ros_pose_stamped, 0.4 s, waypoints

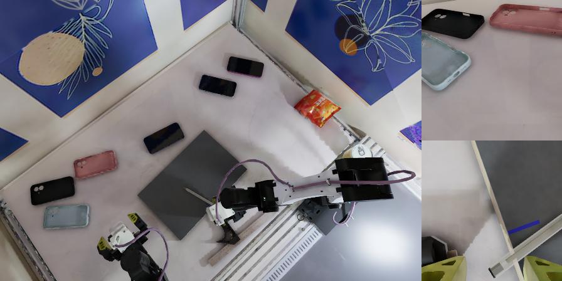R 217 0 30, 28 50 -82, 95 -25 17, 33. L 385 288 84, 92 8 -38, 3 -99 -14, 93. Camera 195 58 999, 22 -20 -96, -66 -75 0
right_pose: {position: {x: 0.2175, y: 0.0001, z: 0.0299}, orientation: {x: -0.740, y: -0.601, z: -0.281, w: 0.112}}
right_gripper: {position: 0.0325}
left_pose: {position: {x: 0.3849, y: 0.2880, z: 0.0836}, orientation: {x: -0.831, y: 0.025, z: -0.551, w: 0.067}}
left_gripper: {position: 0.0928}

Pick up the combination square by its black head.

right_pose: {position: {x: 0.2062, y: 0.0111, z: 0.0643}, orientation: {x: -0.589, y: -0.749, z: -0.278, w: 0.123}}
right_gripper: {position: 0.0326}
left_pose: {position: {x: 0.3850, y: 0.2880, z: 0.0838}, orientation: {x: -0.831, y: 0.025, z: -0.552, w: 0.067}}
